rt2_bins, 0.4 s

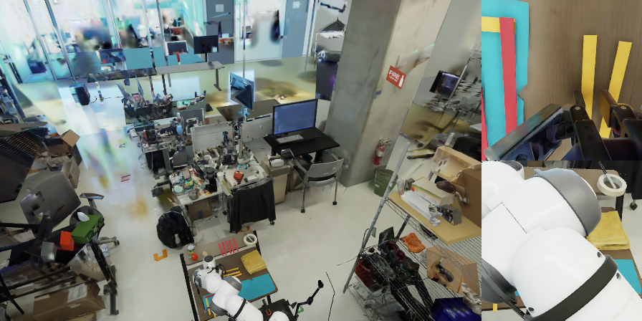R 656 207 21, 2 0 -100, 100 8 2, 22. Camera -528 370 2040, 77 -27 -57, -33 -95 0

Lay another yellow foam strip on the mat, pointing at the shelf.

0 126 128 123 128 128 129 190
